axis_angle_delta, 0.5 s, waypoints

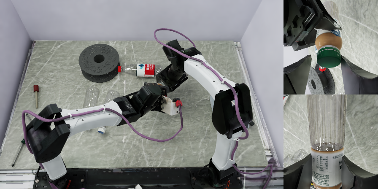R 367 -108 115, 24 10 -96, -73 -63 -25, 42. L 315 -68 159, 65 -55 -53, -62 1 -78, 52. Camera -176 13 948, 52 -3 -86, -2 -100 2

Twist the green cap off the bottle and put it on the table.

right position: 0.0 0.0 0.0; rotation: -0.60 -0.78 0.18 0.3; gripper: 3.0
left position: -0.4 0.4 -0.4; rotation: -0.60 0.62 0.51 9.0; gripper: 2.4
